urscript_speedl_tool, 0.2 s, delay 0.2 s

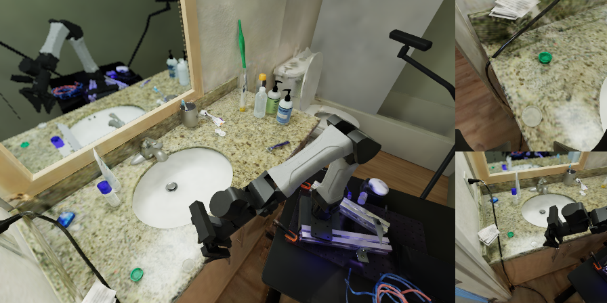R -63 611 224, -73 61 -31, -39 0 92, 54. Camera 671, 0 70 71, 100 0 0

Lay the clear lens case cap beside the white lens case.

speedl(in_tool([0.023, -0.005, 0.093, 0.00, 0.05, 0.00]), a=5)
rq_move(69)
